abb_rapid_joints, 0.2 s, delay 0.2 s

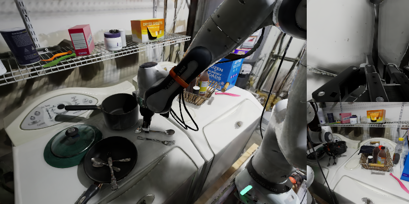R joints 28 8 -2 -138 0 147 -18, 448 220 7, 0 0 -100, -71 71 0, 14. Camera 13 526 557, 64 -50 -58, -60 -80 3
MoveAbsJ [27.9,7.6,-1.9,-138.1,-0.2,147.2,-18.0], vmax, fine, tool0;
g_MoveTo 14.3;

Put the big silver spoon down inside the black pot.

MoveAbsJ [27.4,-0.6,-1.3,-138.6,0.8,141.4,-18.6], vmax, fine, tool0;
g_MoveTo 0.4;
